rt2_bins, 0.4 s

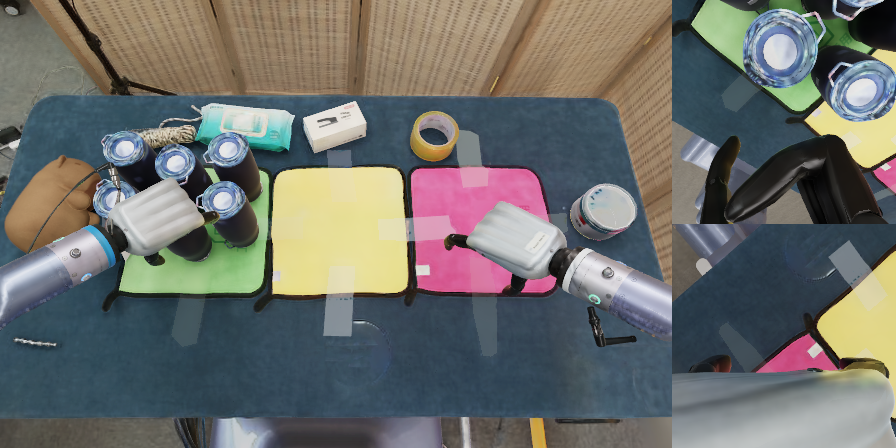R 405 -232 229, -20 16 -97, 63 78 0, 94, tips -11 77 136, -19 155 142, -27 81 91, -40 84 74, -56 80 64. L 441 225 221, -13 -13 -98, 69 -73 1, 87, tips 21 76 136, 32 149 144, 34 79 85, 49 83 74, 61 81 59. Camera 229 -18 865, 35 1 -94, 3 -100 0

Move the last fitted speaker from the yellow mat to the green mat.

0 128 128 128 128 128 128 9 128 128 128 128 128 128 128 128 128 128 128 128 128 128 128 96 145 131 123 133 124 0 128 126 129 127 131 128 128 128 128 128 128 128 128 128 128
